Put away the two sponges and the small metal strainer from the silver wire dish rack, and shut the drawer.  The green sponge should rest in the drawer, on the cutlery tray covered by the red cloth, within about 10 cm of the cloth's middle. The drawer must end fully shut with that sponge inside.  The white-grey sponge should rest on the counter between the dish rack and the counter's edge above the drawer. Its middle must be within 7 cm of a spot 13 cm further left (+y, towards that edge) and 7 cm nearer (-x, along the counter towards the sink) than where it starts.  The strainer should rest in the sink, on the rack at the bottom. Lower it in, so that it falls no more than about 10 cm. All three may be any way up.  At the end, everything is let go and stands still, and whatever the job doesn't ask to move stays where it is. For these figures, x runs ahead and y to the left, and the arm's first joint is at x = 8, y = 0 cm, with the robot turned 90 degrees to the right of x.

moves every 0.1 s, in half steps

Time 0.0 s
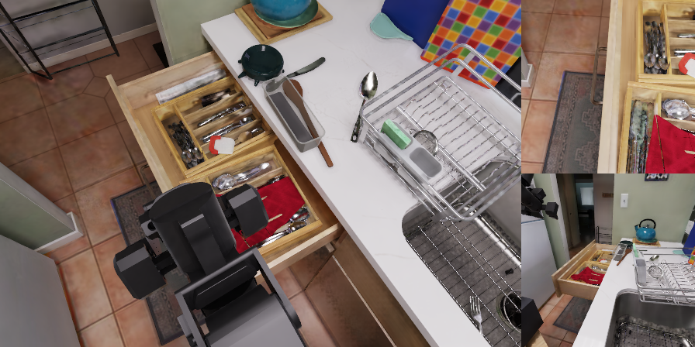C561 R475612295459563566585500553087

R508500509501504501500
R527498532504514504500
R559496563507530507500
R592492587512544511500
R625492597515554513500
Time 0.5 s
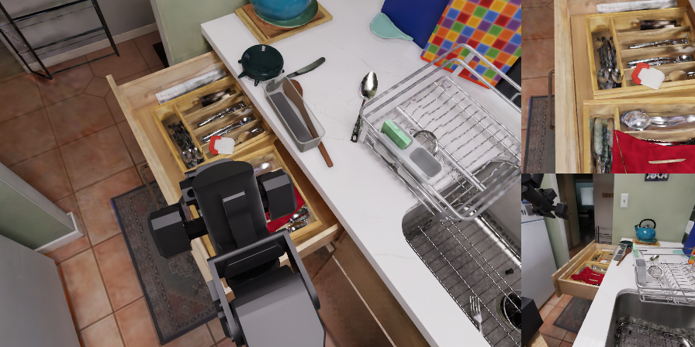C561 R489612308472557577595502533086

R656490598518560513500
R678488589521564513500
R695488569522566511500
R700490546523564510500
R688490523523556507500
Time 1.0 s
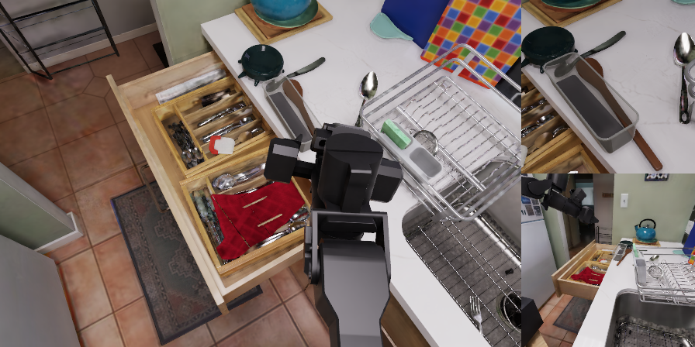C561 R535610326515540590597510479086

R660490506520548504500
R622492496516536503500
R573496493509522502500
R531500495503508500500
R506498500
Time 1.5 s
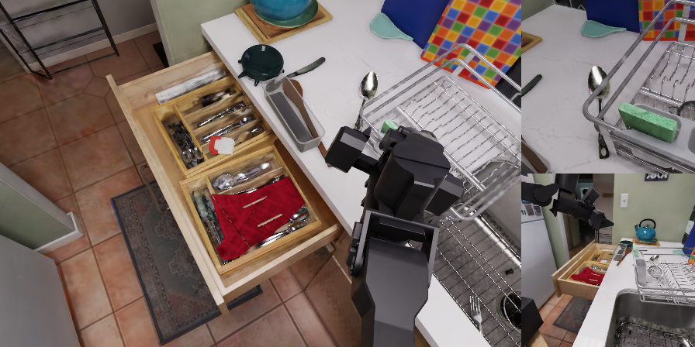C561 R557609326535533588590515459086

hold
hold
hold
R503502508500502500500
R514518526501508499500
R528538549504514498500
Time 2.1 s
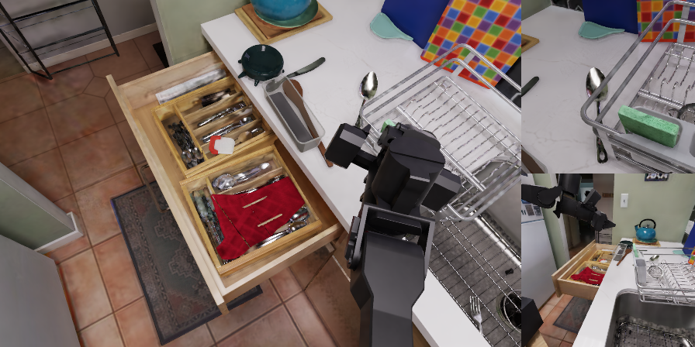C561 R559611329537532587589514457086

R538556566507518495500
R541572571507520495500
R541582568508522497500
R536586559508524497500
R530580545508522497500
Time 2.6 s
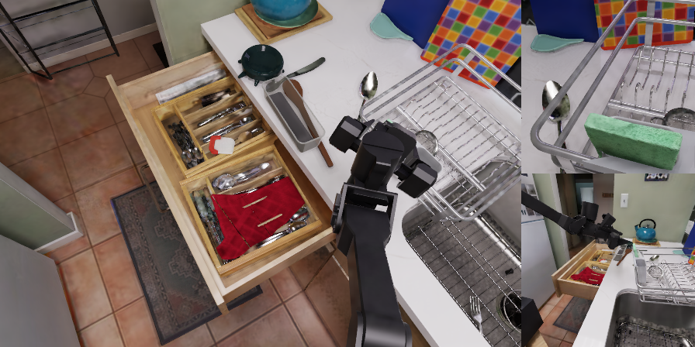C561 R568629344552526581581514444086

R519564530507516495500
R512540516504510498500
R506518505
hold
hold
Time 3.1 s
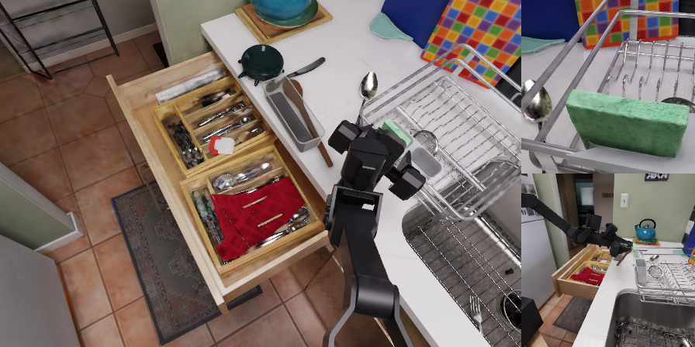C561 R570638348559522578577514438086

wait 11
R506504508503500497500
R514510518505502494500
R520510520507504493500
R520510520507502493500
R511506512504502496500
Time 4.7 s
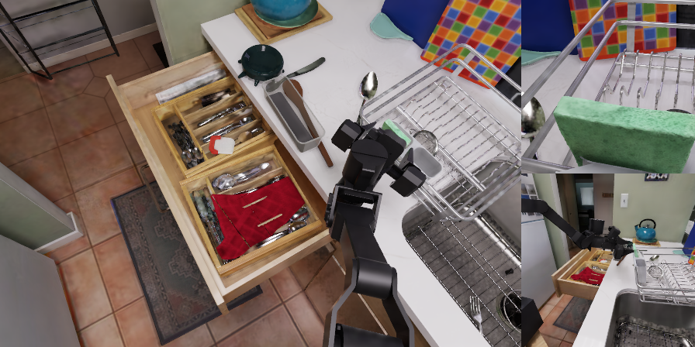C561 R574641351561516577576514437086

R511506512504502496500
R517508517505502494500
R516510515504502496500
R512506513
R514502515501502499500
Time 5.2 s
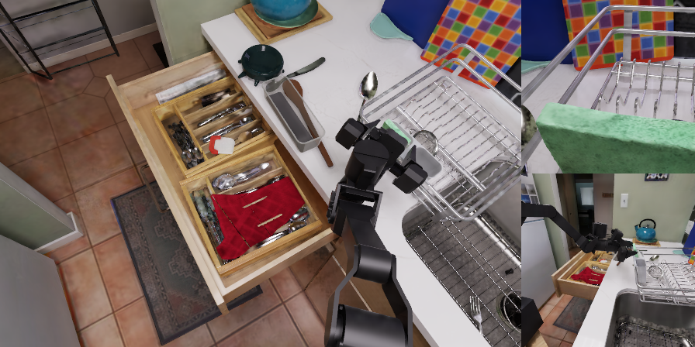C561 R577643355563512577576513436086

R514502518
R515504516
R509502511499500499495
R504500504500502500495
R501500501500502500490
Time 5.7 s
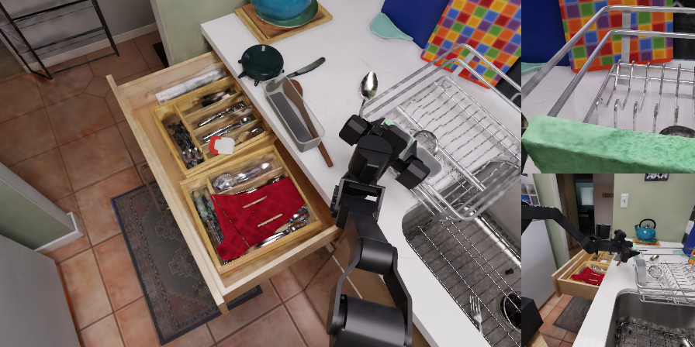C561 R579644357563512576575513436078

R499500501500500500490
R500498500500500500490
R501500499500500500490
R500500500500500500490
R500498500500500500490
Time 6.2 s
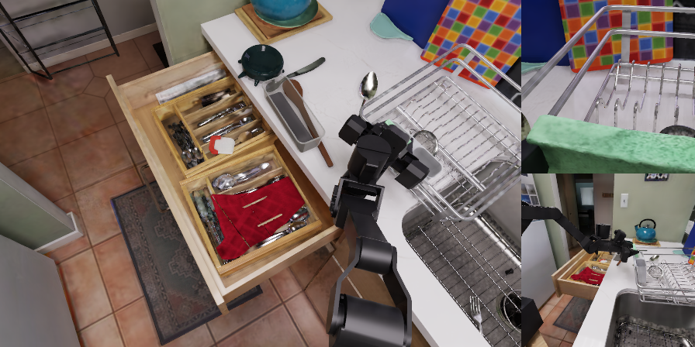C561 R579644357563512576575513435058

R500498500500500500490
R500500500500500500495
R500500500500500500490
R500498500501500499495
R500500500500500500495
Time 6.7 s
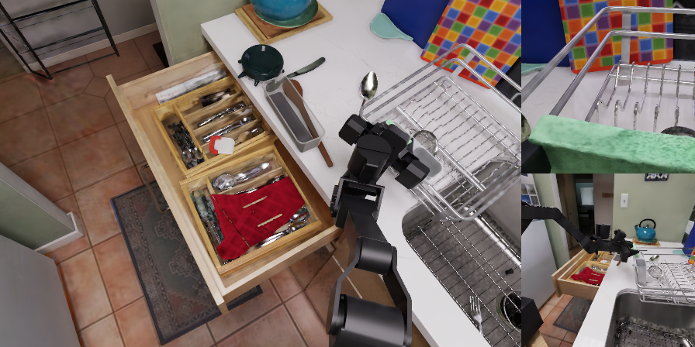C561 R579643357563512576575513435056

R498490496500500500495
R494480492500500500505
R492474491
R494470489
R494476489
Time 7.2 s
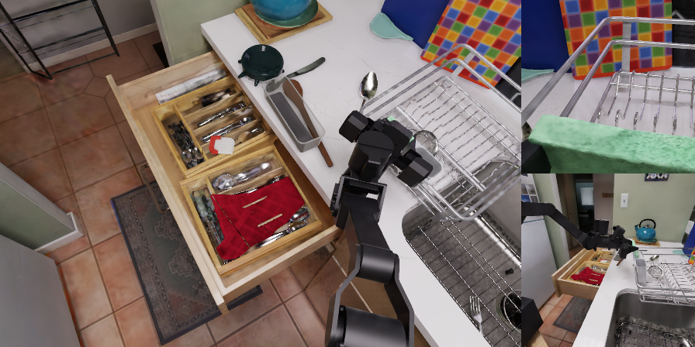C561 R578638356563512576575513436056

R492476491
R492474491497498500500
R491472489
R491474489
R491474489497500500500
